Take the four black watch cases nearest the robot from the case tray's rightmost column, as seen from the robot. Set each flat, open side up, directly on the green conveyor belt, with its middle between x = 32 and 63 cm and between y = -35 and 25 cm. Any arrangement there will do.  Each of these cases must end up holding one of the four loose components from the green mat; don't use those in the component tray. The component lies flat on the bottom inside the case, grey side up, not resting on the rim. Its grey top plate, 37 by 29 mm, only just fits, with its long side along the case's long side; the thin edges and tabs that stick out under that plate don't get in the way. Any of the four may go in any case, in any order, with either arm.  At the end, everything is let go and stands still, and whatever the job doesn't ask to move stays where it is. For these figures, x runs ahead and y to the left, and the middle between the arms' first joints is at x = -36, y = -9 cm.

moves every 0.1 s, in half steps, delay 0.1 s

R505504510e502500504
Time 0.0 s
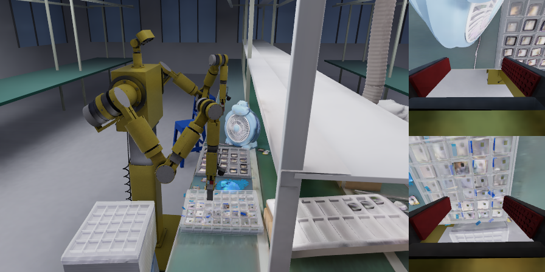C521 R505667517498600501489501401085e461637511 L527642729498600500489500401085e497614761

R521516534498500498500e506502516 L498502498
R541526564498502498500e511502531 L498502498
R554536597496502496500e517500547
R563544624493502493500e518502559
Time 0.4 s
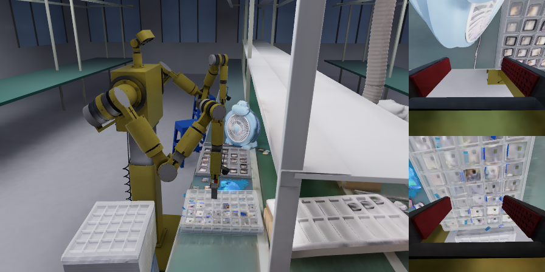C521 R512670527499600500486500401084e463637516 L527642729498600500489500401085e497614761

R565546648495502488500e519500570
R565542668494500482500e518496579
R560538681494496479500e516492583
R553528688495494474500e512488585
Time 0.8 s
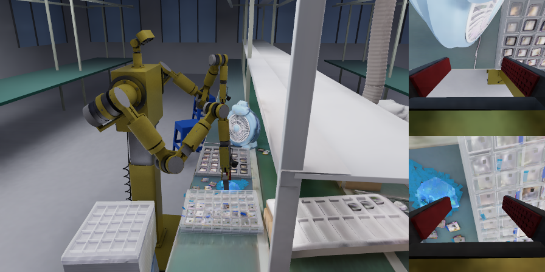C521 R527679560511599496482498402084e467636531 L527642729498600500489500401085e497614761

R545516687497494472500e508486584
R532506680501492470500e506484578
R522496665503490470500e501484568
R514492637504490476500e500484558
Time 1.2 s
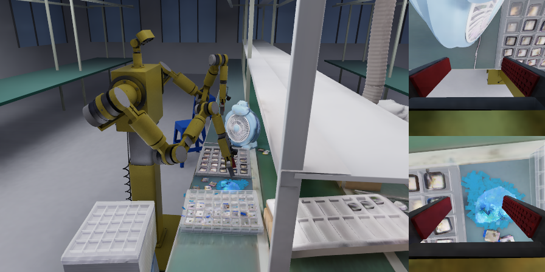C521 R537681599533594496484502401084e469633548 L527642729498600500489500401085e497614761

R506490604504492481500e498486544
R502494562501494488500e498492524
R500500522e499498510
R498504504
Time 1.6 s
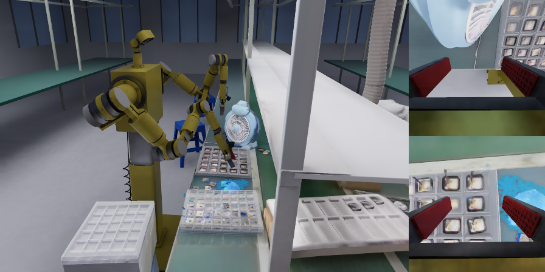C521 R538679618544590500489505401084e469631556 L527642729498600500489500401085e497614761

R498504502
R498504502
R498504502
R500504502
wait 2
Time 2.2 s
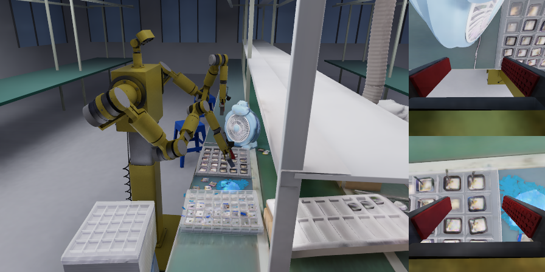C521 R538679618544590500489505401084e469631557 L527642729498600500489500401085e497614761

hold
R500506500500498500460
R500512500498496500460
R500512500498496500460
R500512500498496500460
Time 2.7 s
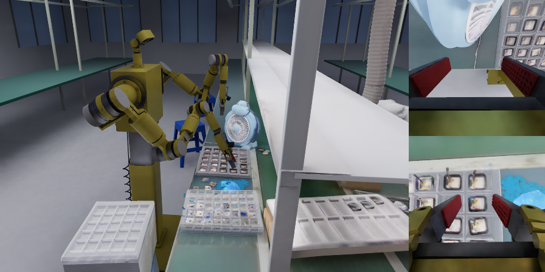C521 R539680619545590500491505401056e469631557 L527642729498600500489500401085e497614761

R500512500496496500474e489508509
R502512500496496500487e487510511
R498514504498496502500
R500512502498496500500
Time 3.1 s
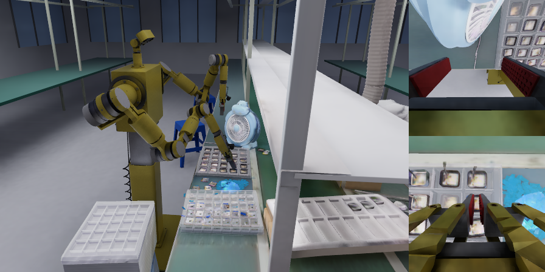C521 R539683619544590499495502400009e467633557 L527642729498600500489500401085e497614761

R500512500498494500500
R500514498496494500500
R502510498e489508509
R502506500e485510512
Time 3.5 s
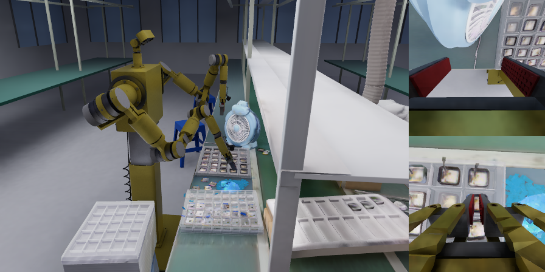C521 R539686619544590499498500400009e467633557 L527642729498600500489500401085e497614761

R498508502
R500506500
R502506500
R500504500
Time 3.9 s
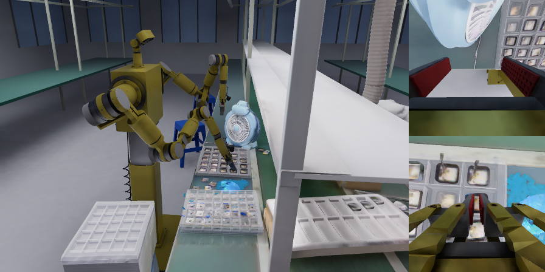C521 R539687619544590499499500400009e465634558 L527642729498600500489500401085e497614761

R500504498
R500504500
R500502500500500500519
R500500500500500500519e493506507
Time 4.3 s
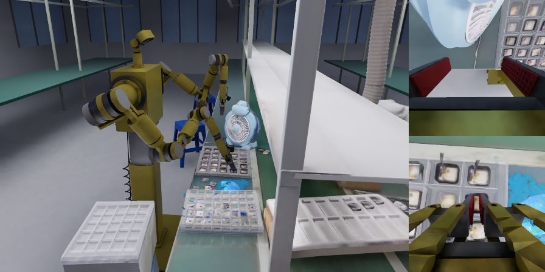C521 R539687619545590499499500400011e465635558 L527642729498600500489500401085e497614761

R500500500500500500515e493504507
R498502502502502502508
R500502500500500500508
R500500498500500500508
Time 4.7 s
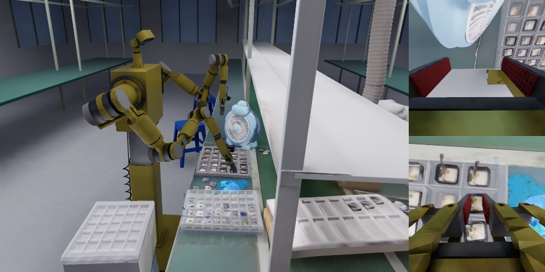C521 R539687619545590499499500400020e464635559 L527642729498600500489500401085e497614761

R500488500500500500508
R500476502500500500508
R502472504500500500508
R502482504500500500508
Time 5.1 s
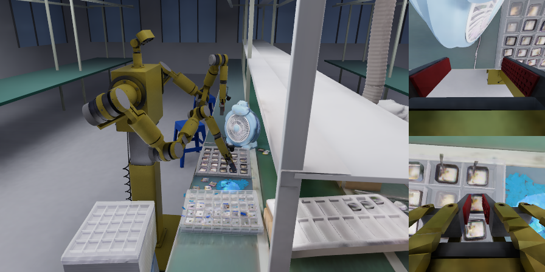C521 R538686619544590499498499400020e465634559 L527642729498600500489500401085e497614761

R508482497500500500508
R514476495500500500508
R516474494500500498508
R516474494500500498508
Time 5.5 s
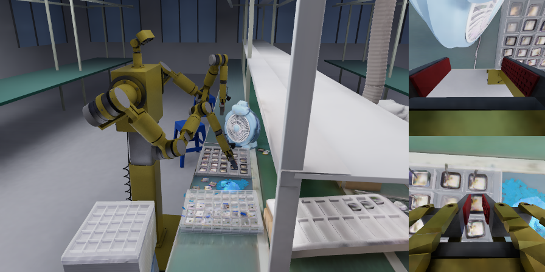C521 R540681618544590499498499400020e468631559 L527642729498600500489500401085e497614761

R514476497500500500508
R514476495500500500508
R514474495500500500508
R516474494500500500508
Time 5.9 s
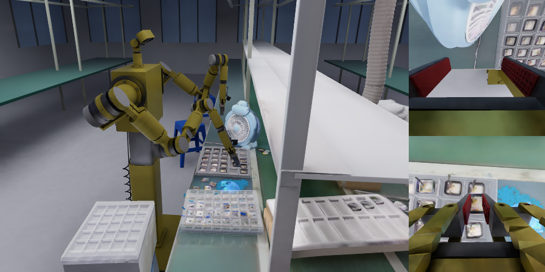C521 R543676618544590499498500400020e471627558 L527642729498600500489500401085e497614761

R516474494500500498508
R514476497500500498508
R508488499500500500508
R504496500500500500508
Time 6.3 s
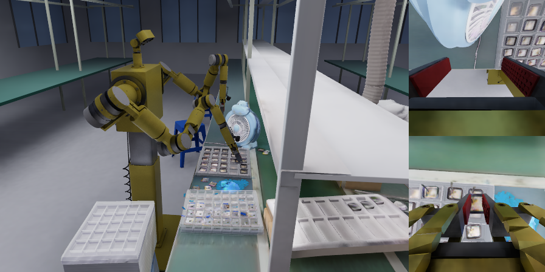C521 R545671617544590499498500400020e474624558 L527642729498600500489500401085e497614761

R500498500500498500508
R500498500500498500508
R502498500500500500508
R500500500500500500508
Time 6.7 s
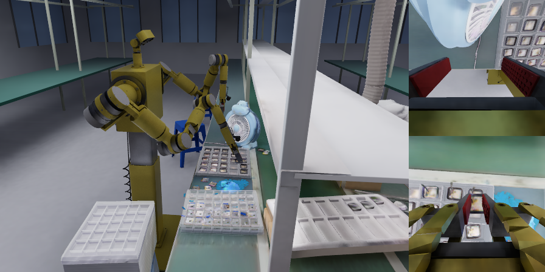C521 R546671617544590499498499400020e474623558 L527642729498600500489500401085e497614761

R500500500500500500508
R500500500500500500508
R506504499500498500508e502500496
R522516502498492502508e509490493
R544530500496486502508e517476492
R563538492494482505508e523466488
